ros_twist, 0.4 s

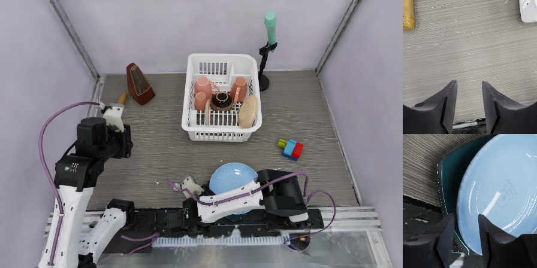R 60 -15 64, 66 -13 -74, 45 -72 53, 31. L 197 272 267, 76 -12 -64, -16 -99 0, 33. Camera -176 16 958, 50 1 -87, -1 -100 -2

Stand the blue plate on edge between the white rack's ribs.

right_twist: {linear: {x: -0.002, y: 0.000, z: 0.002}, angular: {x: 0.01, y: 0.00, z: 0.00}}
right_gripper: {position: 0.030}
left_twist: {linear: {x: 0.000, y: 0.000, z: 0.000}, angular: {x: 0.00, y: 0.00, z: 0.00}}
left_gripper: {position: 0.032}
